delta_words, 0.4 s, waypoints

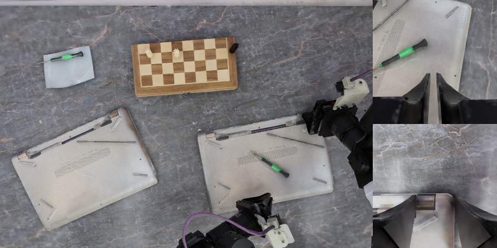R 357 715 7, -16 81 57, 98 8 15, 52. L 214 662 -215, 85 34 40, 43 0 -90, 8. Camera 739, 0 100 -3, 100 0 0

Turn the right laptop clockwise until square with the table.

R right 5 near 5 tipnear 1 cw 3 close 41 L tipaway 0 close 1
